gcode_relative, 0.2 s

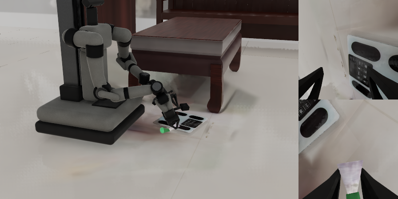R 463 -11 99, 20 43 -88, 61 -76 -24, 29. L 414 130 145, 68 -15 -72, -69 21 -69, 65. Camera 890 -1667 875, -31 89 -34, 94 33 0

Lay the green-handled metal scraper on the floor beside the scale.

T1 G91 G1 X23.7 Y6.3 Z6.2 A-0.2 B2.2 C-13.2 S0.0
T2 G91 G1 X2.1 Y-27.4 Z-1.6 A1.1 B-1.2 C0.6 S65.5
